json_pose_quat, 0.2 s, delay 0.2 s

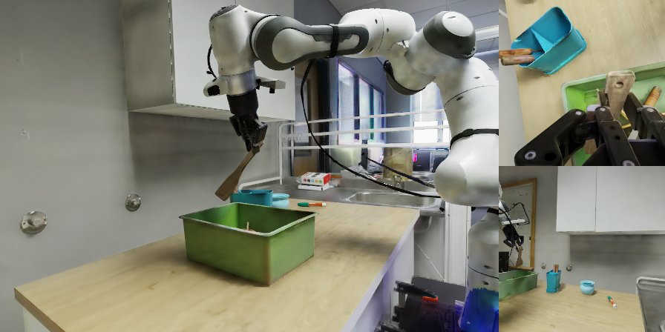R 538 131 293, 16 -48 -86, -92 24 -30, 23. Camera 75 786 292, 59 -81 -6, -81 -59 -4
{"arm": {"position": [0.538, 0.131, 0.293], "rotation": [0.079, 0.564, -0.783, 0.251], "gripper": 0.023}}

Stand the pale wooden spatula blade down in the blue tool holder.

{"arm": {"position": [0.575, 0.065, 0.323], "rotation": [0.122, 0.616, -0.722, 0.289], "gripper": 0.000}}
